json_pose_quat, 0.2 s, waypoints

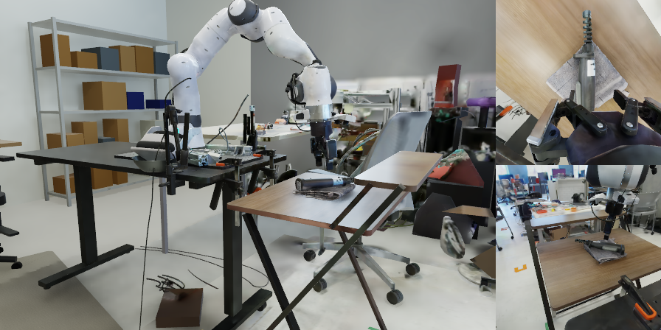R 632 12 94, 9 8 -99, 76 -65 2, 80. Camera 1121 -1170 320, -56 81 -17, 82 57 0
{"arm": {"position": [0.632, 0.012, 0.094], "rotation": [0.015, -0.906, -0.419, -0.060], "gripper": 0.080}}

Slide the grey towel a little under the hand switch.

{"arm": {"position": [0.621, 0.015, 0.163], "rotation": [0.027, -0.912, -0.406, -0.057]}}
